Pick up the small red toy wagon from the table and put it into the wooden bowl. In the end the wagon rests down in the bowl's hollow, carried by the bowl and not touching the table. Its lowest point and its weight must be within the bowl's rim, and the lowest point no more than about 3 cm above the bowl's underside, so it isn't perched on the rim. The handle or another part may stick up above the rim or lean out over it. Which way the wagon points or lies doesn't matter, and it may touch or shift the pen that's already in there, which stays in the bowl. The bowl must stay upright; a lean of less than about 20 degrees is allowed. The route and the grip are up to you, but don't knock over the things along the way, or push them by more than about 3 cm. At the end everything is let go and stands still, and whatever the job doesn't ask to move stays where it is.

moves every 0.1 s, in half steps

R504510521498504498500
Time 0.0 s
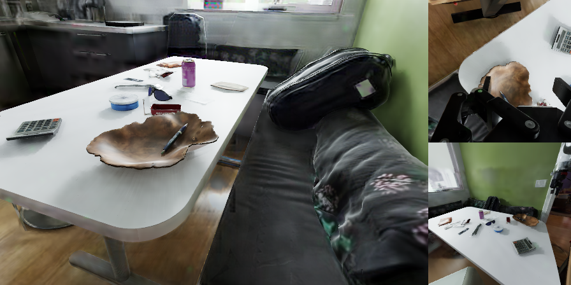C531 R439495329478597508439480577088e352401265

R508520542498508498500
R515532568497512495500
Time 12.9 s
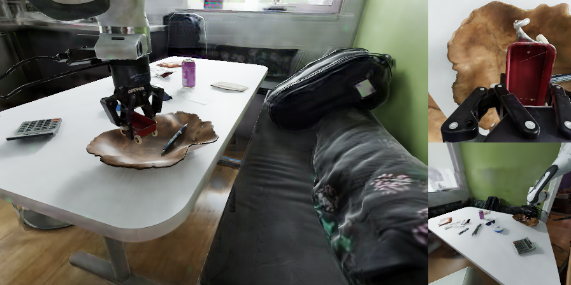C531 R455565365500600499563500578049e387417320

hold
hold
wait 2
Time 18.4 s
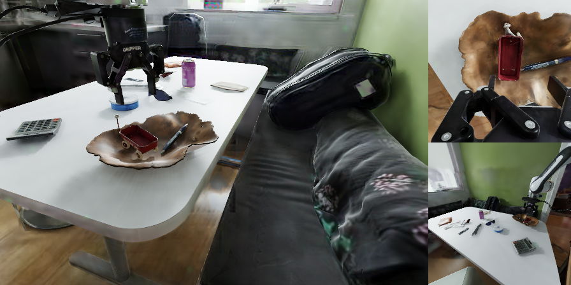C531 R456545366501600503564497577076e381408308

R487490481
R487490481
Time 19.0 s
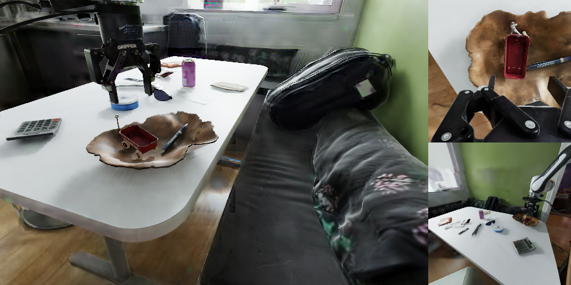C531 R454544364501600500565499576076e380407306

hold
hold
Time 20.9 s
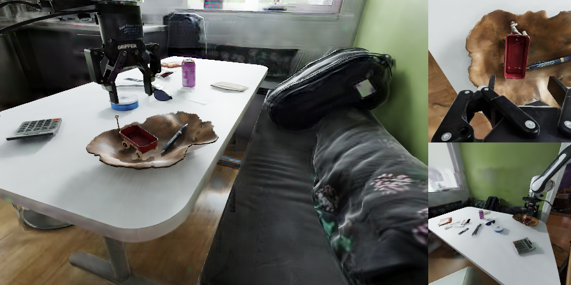C531 R454544364501600500565499576076e380407306

hold
hold
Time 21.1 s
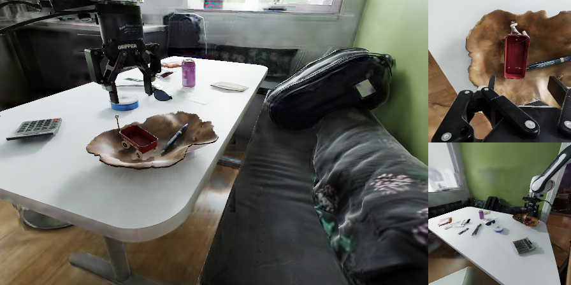C531 R454544364501600500565499576076e380407306

hold
hold
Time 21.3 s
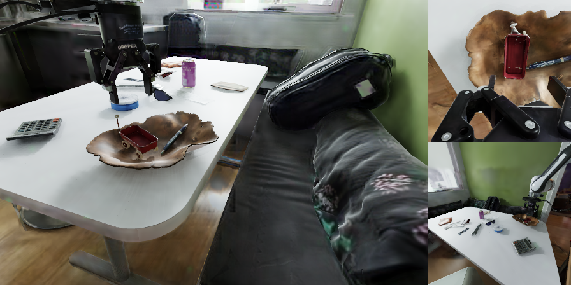C531 R454544364501600500565499576076e380407306

hold
hold
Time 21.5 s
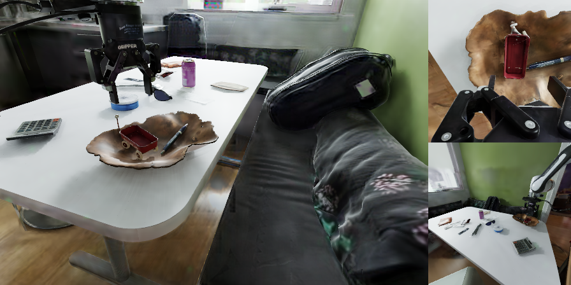C531 R454544364501600500565499576076e380407306

hold
hold
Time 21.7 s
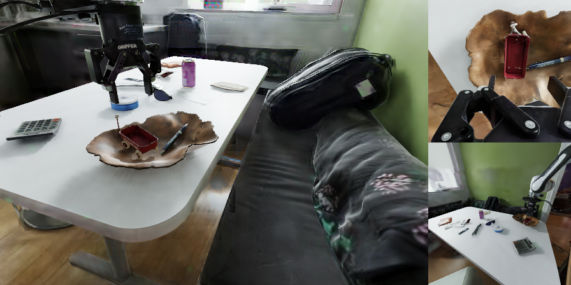C531 R454544364501600500565499576076e380407306

hold
hold
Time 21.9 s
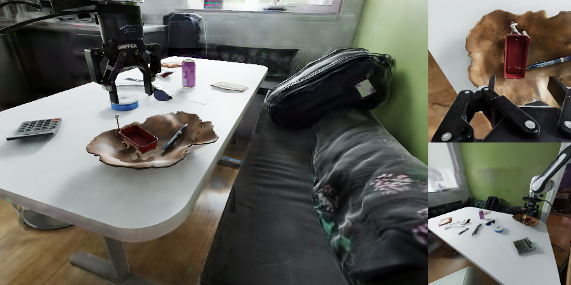C531 R454544364501600500565499576076e380407306

done
